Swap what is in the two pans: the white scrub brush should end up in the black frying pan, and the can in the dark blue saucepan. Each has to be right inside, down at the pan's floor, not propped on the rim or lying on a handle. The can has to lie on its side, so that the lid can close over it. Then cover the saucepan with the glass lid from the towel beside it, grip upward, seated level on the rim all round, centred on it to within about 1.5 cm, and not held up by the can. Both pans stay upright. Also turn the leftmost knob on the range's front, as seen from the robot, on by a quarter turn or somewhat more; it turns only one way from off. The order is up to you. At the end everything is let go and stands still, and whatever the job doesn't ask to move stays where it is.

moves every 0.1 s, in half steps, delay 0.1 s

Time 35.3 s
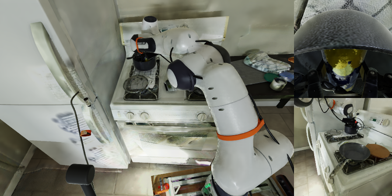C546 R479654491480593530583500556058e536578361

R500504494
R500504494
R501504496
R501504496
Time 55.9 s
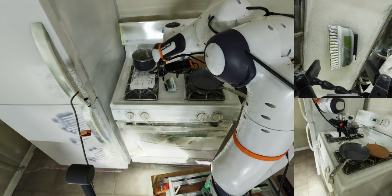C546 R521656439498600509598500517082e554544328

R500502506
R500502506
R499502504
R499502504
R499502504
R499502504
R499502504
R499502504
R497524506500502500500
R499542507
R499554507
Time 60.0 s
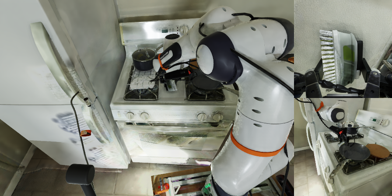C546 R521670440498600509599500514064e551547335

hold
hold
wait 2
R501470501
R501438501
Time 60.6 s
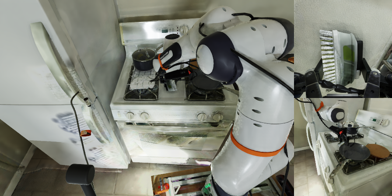C546 R521670440498600509599500515064e551547334

R501396501
R500362503
R514346502
R528346499
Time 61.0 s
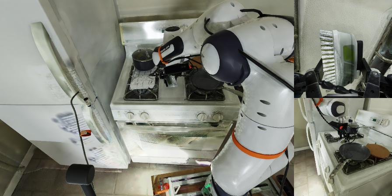C546 R521659440498600508599501515064e553545330

R565378491
R597410489
R622450485
R638480480
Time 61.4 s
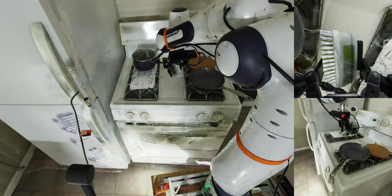C546 R529641439498600509599501515064e558541322

R640498474
R639502470
R636502470
R633500473
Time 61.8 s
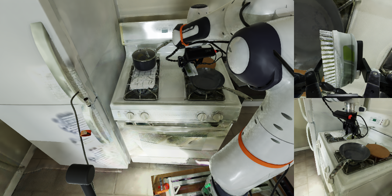C546 R550640436498600507599501514064e563539318

R622522476
R611546482
R576568488506500500490
R544584494
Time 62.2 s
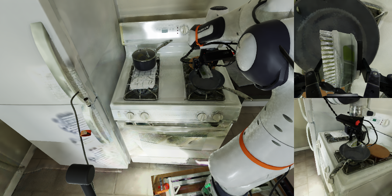C546 R569644432499600507599500515064e567538316

R517574502
R502564510
R498544514
R498532517
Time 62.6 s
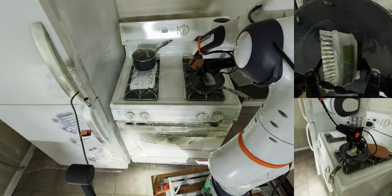C546 R573655430499600507599500515064e567539318

R499520516506500503490
R498514514506500503490
R498508514506502503490
R499506513
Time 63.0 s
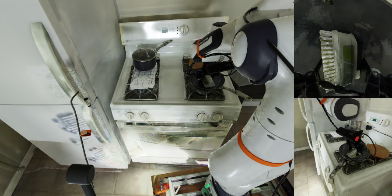C546 R573658430499600507599500516064e566540320

R499504513
R501504514
R501502514
R501502514
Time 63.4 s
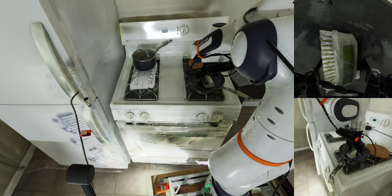C546 R573659430499600507599500515064e566540320

R501502514
R501502514
R501502511
R502502507
R499500504
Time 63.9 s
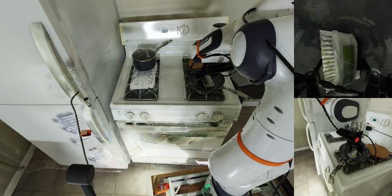C546 R573659432498600509599500514064e566540321

hold
R496498502
R496498502
hold
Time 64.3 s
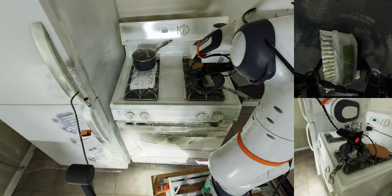C546 R573659432498600509599501514064e566540321

hold
hold
hold
R500498500500500500514
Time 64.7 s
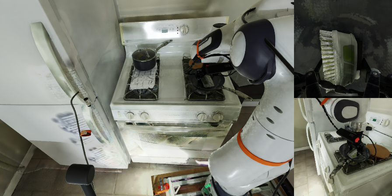C546 R573659432498600509599501515064e566540321

R500498500500500500512
R500498500500500500512
R500498500500500500506
hold
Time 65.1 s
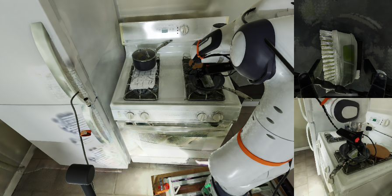C546 R573659432498600509599501515076e566540321

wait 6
R500458500
R500418500
R477384487500496497500
R453364471501494496500
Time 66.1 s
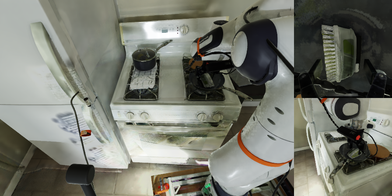C546 R572652434497599510599501515076e567539317

R409402449503488494500
R374446431505486491500
R355490419507484490500
R347516409505484488500
